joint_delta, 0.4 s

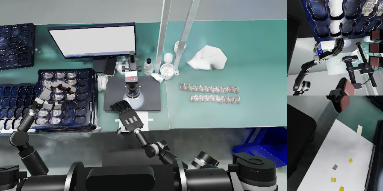R joints 114 -106 -139 -30 46 -27 -18, 373 83 38, 6 96 -27, 80 -21 -56, 117, tips -36 85 167, 68 209 226, 67 236 200, 66 255 168. L joints 80 85 62 106 118 59 -6, 459 359 331, 25 -88 40, -61 18 77, 86, tips -26 -96 161, 0 -184 190, -5 -210 167, -5 -228 136. Camera 60 -48 1466, 34 -2 -94, -4 -100 1

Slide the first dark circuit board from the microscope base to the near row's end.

R493490529515506477477500t500500500i499500500m500500500r499500500 L500500500500500500500499t501500500i500500500r500500500
